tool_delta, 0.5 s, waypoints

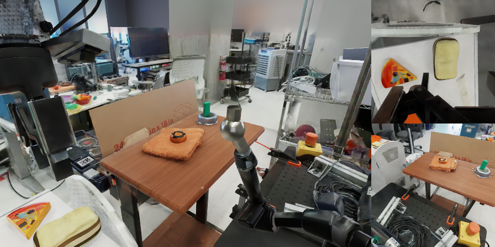R -185 181 250, 17 97 -16, 73 -23 -64, 76. Camera 392, 0 40 92, 100 0 0

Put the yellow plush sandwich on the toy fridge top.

R500499501498501500501
